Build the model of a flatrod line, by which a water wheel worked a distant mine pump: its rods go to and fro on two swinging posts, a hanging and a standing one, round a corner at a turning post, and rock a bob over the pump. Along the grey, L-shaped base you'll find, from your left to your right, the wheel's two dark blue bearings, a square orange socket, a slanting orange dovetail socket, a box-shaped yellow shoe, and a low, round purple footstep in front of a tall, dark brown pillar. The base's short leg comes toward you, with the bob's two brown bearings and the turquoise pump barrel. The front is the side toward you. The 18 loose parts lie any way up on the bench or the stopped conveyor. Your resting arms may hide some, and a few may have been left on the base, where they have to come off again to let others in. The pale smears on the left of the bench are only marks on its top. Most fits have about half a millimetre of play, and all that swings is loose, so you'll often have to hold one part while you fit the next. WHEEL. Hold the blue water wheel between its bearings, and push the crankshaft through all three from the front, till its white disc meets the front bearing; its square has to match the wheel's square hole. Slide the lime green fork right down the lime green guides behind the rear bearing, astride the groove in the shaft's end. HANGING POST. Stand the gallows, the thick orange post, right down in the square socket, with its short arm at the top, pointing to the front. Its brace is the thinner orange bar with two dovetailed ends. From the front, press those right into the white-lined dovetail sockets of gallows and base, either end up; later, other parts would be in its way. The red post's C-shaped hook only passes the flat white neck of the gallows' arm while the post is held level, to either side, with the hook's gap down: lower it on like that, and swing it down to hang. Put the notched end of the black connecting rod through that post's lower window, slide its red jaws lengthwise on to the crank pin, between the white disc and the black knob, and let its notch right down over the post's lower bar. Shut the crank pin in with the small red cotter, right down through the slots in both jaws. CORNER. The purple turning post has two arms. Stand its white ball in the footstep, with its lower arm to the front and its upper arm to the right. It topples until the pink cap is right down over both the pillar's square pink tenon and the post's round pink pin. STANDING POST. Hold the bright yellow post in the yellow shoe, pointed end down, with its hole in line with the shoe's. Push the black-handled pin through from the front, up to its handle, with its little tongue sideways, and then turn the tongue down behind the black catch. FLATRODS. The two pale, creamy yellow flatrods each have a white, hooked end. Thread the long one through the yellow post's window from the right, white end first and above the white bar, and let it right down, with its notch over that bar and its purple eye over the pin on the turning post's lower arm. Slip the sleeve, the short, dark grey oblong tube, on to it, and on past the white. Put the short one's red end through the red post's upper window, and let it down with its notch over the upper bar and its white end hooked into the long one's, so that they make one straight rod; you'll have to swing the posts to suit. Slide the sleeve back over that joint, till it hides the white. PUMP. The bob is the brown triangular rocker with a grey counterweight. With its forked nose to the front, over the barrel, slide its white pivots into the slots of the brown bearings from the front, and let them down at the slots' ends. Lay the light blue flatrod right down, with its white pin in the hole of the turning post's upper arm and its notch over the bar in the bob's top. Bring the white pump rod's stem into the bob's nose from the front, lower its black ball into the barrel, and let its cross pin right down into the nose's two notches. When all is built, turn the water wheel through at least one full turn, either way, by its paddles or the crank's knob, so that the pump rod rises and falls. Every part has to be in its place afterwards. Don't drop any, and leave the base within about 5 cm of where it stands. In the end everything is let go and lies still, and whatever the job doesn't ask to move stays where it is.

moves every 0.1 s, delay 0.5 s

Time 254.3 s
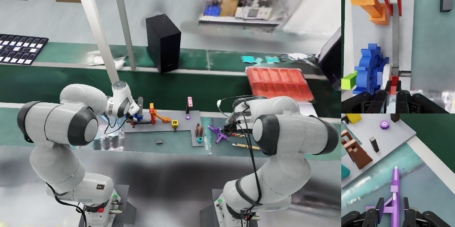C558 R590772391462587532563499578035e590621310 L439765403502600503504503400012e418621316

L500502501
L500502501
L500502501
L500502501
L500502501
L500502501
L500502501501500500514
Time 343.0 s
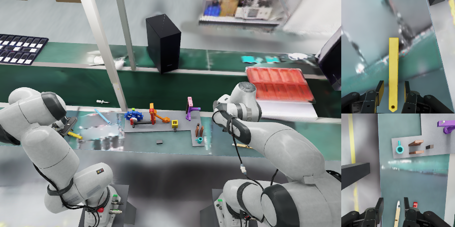C558 R578732373500600500504500600037e582617262 L335787388499600500462499407038e384633329

L500503501
L500503499
L500503499
L499502499500499500462
L499501500500499500462
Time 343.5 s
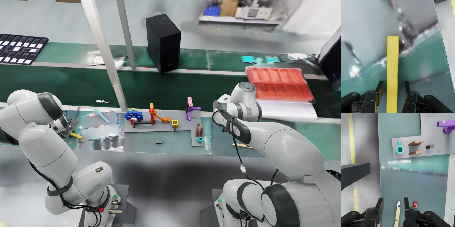C558 R578732373500600500504500600037e582617263 L334793388500600500463500407038e379637330

L499500500500500500462
L499500500500500500478
L500500499500500500483
L500500499500500500483
L500500499500500500483
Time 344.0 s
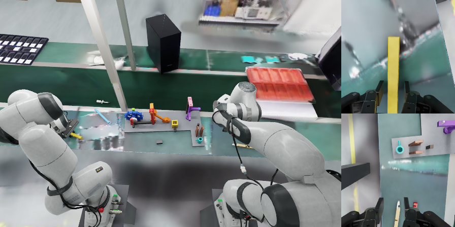C558 R578732373500600500504500600037e582617263 L335794388500600500463500407030e378637331

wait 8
R497496499500504502520 L500490500
R494492500500509504520 L500481499
R485484500498521509519 L511472492
R478478499496532512506 L523463484
R473475498494539515500 L548454473
R471474498493542516500 L571448465e548451446
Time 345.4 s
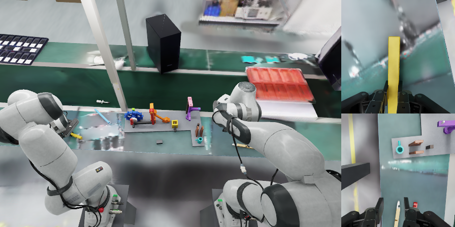C558 R578732373500600500504500600037e582617263 L334794388500600500464500407017e379637331

R470476497491543517500 L590446464e558450438
R469478496489544517500 L597446464
R468481495487544517500 L598449466
R468482495485543517500 L596452468
R468484495484543517500 L595455473
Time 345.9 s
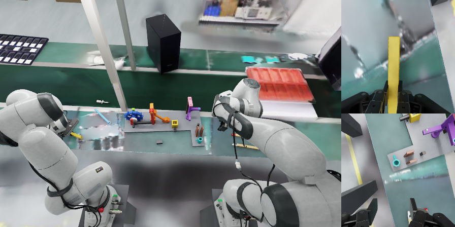C558 R570727374487599499534506594056e582617263 L339788386499600501463501407017e383632326

R467485495482542517500 L594458476
R467486495480541517500 L594460479498500498490
R466487495479541517500 L594462481497501496490
R465490495477540518500 L593463484494503493490
R465493494476539518500 L593464487493505491490
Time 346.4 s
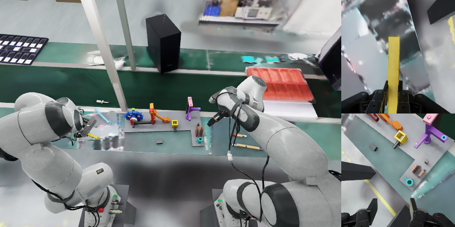C558 R557721375464593499574529561056e582617263 L373773379500600500463500407017e401619309

R464496493474537518500 L593466491491507488490
R463497493473536518500 L595466495489508486490
R462498494472535518500 L597467499488510483490
R462500495471534518500 L598468501486511481490
R465502496471532517500 L600471503484515479490
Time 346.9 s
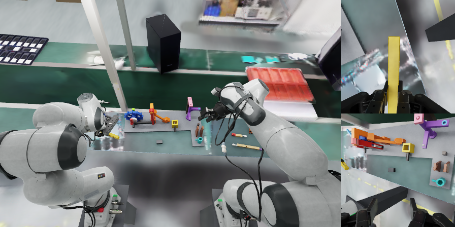C558 R543716376443582502582557507056e582617263 L409762375504600495460497409017e416615293

R467505498472529516500 L601475505483518477490
R475506498478523512500 L603477508480521475490
R482507498483517509500 L604478510478523474490
R490506498489510505500 L605478513476526473490
R495505498493506502500 L606478516475528472490
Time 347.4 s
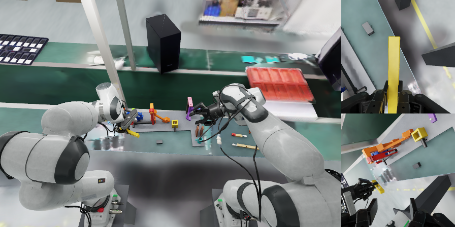C558 R529713375426567506557567453056e582617263 L443750374519596481449493414017e419615290

R498504498495504501500 L601479518475528473490
R498504498496504500500 L596479520475528474490e524568604
R498504498497503500500 L576483518480522479490e524564583
R498504498497503500500 L557487516485517484490
R499504497497502500500 L534490510491511490490
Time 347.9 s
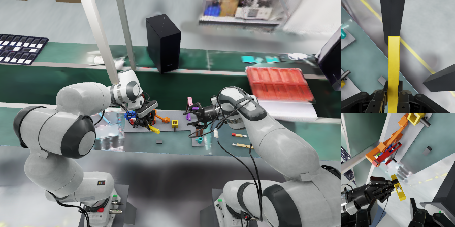C558 R521713375419558510535561429056e582616264 L477741375533582454426492433017e419620311

R500503497 L517489505495508493490
R500501499 L507487501498505496490
L503487497499505497490
L502488495499504498490
L502489494499504498490
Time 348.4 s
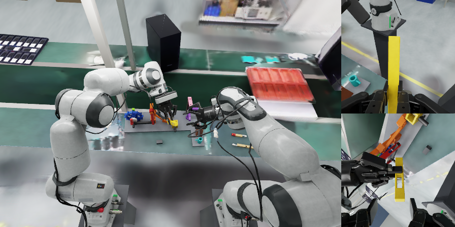C558 R521714375419558510533559426056e582616264 L505737381534560428410499457017e424638341

L502492495500503498490
L502495497
L501498498
L499498499
hold
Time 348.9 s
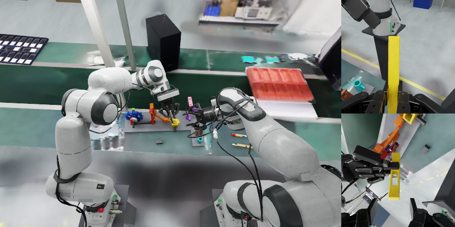C558 R521715375419558510532558425056e583616264 L508736383534556425409501460017e426642346

L499498499
L500498499
L501498499
L501499498
L501499498
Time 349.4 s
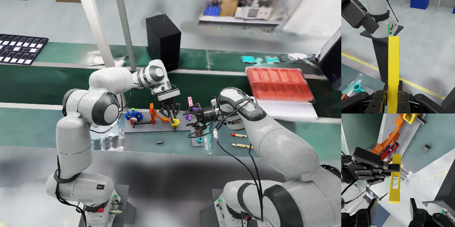C558 R521715375419558510532558425056e583616264 L508734382532556424407502462017e426642346

L501500498
L501500498
L500500498
hold
hold
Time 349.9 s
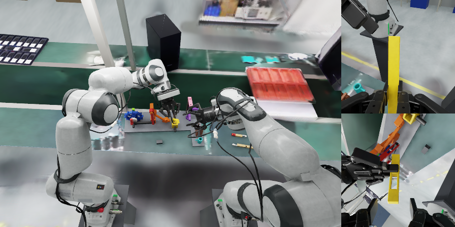C558 R521715375419558510532558425056e583616264 L508734382532556424408502462017e426642345

hold
hold
hold
hold
hold
hold
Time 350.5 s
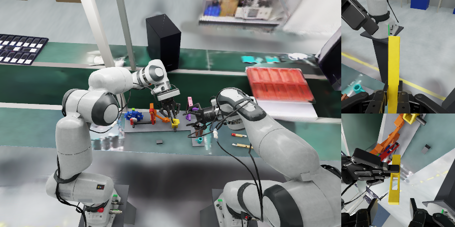C558 R521714375419558510532558425056e583616264 L508734382533556424408502462017e426642345

R494503500
R487506501498500499500
R478513503
R471519505
R472521506
R476521507
R485515507
R492509507
R497505506
R499502505
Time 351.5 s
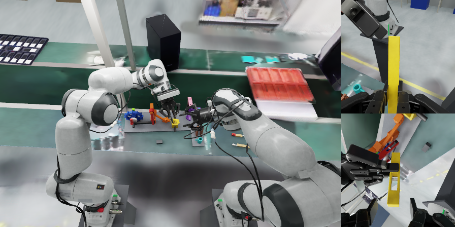C558 R515717374420559509532557424056e582616266 L508734382533556424408502462017e426642345

R499502504
R500502504
R500503503
R499503502
R499502501500500500460
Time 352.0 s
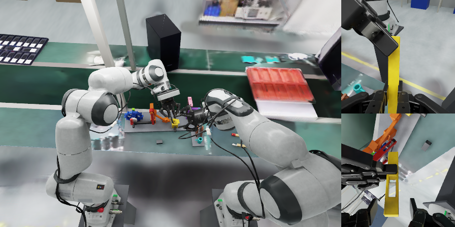C558 R510721375420559508533554423056e582615272 L508734382533556424408502462017e426642345

R500501501500500500460
R500500501500500500460
R501499501500500500461
R501499500500500500476
R501499500500501500477
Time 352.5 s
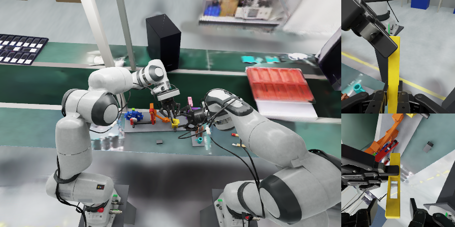C558 R510721375420559509532556424056e582615272 L508734382533556424408502462017e426642345

R501499500500501500477
hold
hold
hold
hold
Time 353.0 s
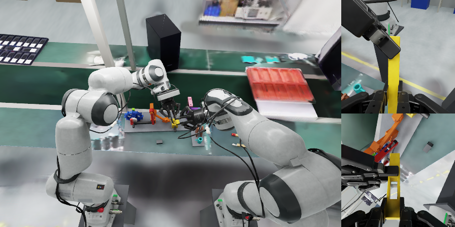C558 R510721376420559509532556424023e582615273 L508734382533556424408502461017e426642345

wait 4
L501500500499500500514
L501500500499500500514
L501500500499500500514
L501501500500501500508
R499500497 L500501500
R499500496
R499500496
R499500496
R499500496
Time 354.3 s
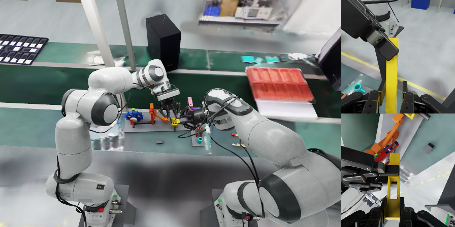C558 R510721377420559511531556423023e581615273 L508734382533556424408502461031e426642345

R499499496
R499499497
R499499497
R500499497
R500499498
R500499498
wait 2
L498498503
L498497505
L497494508
L496493510
L493489516
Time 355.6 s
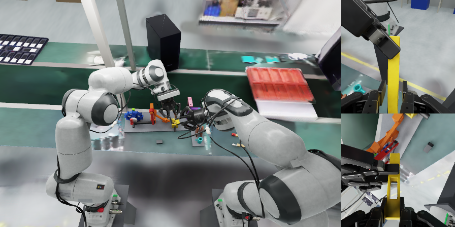C558 R510721376420559510532556424023e581615272 L508734382533556424408502462031e426642345

L491486521
L491486522
L492488520
L495493514
L498497508498498502500
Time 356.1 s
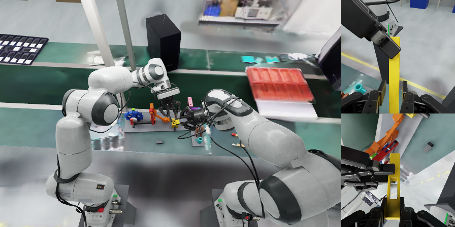C558 R510721376420559510532556424023e581615272 L508732383532556424407503463031e426643346

L500499503498498502500
L501499501498498503500
L501499500499498503500
L501498501499498503500
L501498500
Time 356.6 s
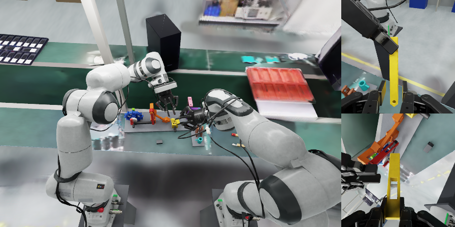C558 R510721376420559510532556424023e582615272 L504728390533556424407504463031e425645348

hold
hold
hold
hold
L492502496504502502505
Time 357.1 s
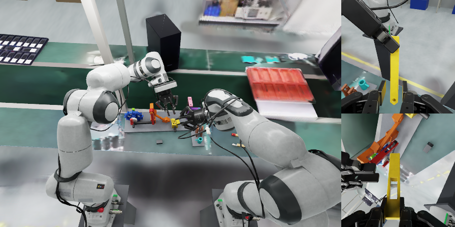C558 R510721376420559510532556424023e582615272 L504728390533556424408502462031e425645348

L482503492507503503505
R501500507496501499490 L459508484517508508505
R503499513492503499490 L439512476527512512500
R501504535483507496490 L428515469535515515500
R498509556475512494490 L423515464540517517500
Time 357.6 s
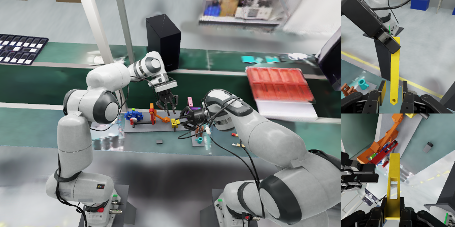C558 R510721376420559510532556423023e582615272 L504728390532556424408501462031e425644347

R492522576470516491490 L428518462542518518500
R487535590468519489490 L434521463542519518500
R483547590471520489490 L447526467541520518500
R480552585475520489490 L457529472541520518500
R481546566482515493490 L474533477540519518500
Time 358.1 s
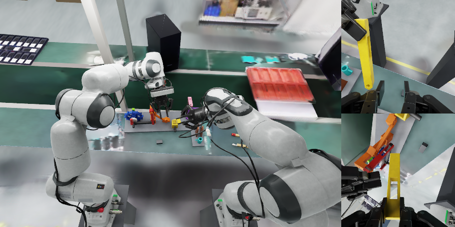C558 R512721377423563507530546416023e582615275 L491733388515575436404496472036e425635337

R483536548488511495490 L487536481538518517500
R486522530494507498490 L508542488536518517500
R490511519498504499490 L512532492525513511500
R492504512 L526537496523513509500
R493502509 L522530501515510506500
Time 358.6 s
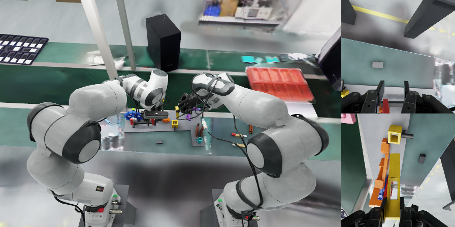C558 R511730402436577498512508401023e580618302 L474742380481597483403480490036e425619307

R494503508 L539540504516510507500
R494504508 L555546507518511509500
R494504507 L572550512520511511500
R495505505 L584556511519510511500
R497505504 L581555512516508510500
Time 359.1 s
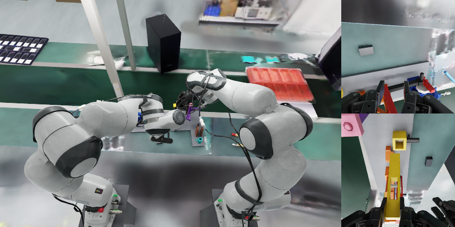C558 R508737409439579496505499400023e579623314 L477753378462588529408461496036e429619303

R499504503 L572552515513507509500
R500501502 L553541514509505507500
L538529513506503505500
R501498500 L520515510503502503500
R501498499 L509505507
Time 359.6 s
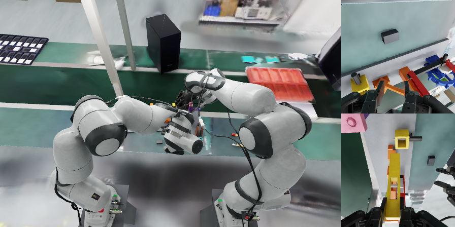C558 R507737411439579497504500400023e579623315 L499764382459570558413451496036e444631321

R502499499 L502499503
R502499498 L499498500
R501499498 L497499498499502502500
R501499498 L497500497499502502500
R501499498 L497500497499502502500
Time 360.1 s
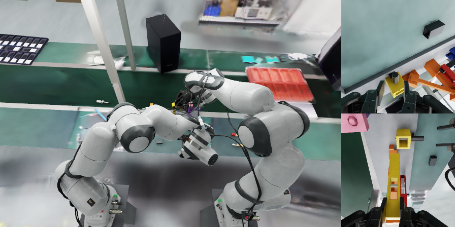C558 R506738412439579497504500400023e579624317 L517778386457560568416446494036e463650330

R501499498 L497500497499502502500
R501499498 L497500498
R501499498 L497499498
R501499498 L498498499
R501499498 L499498500
R501499498 L500497501
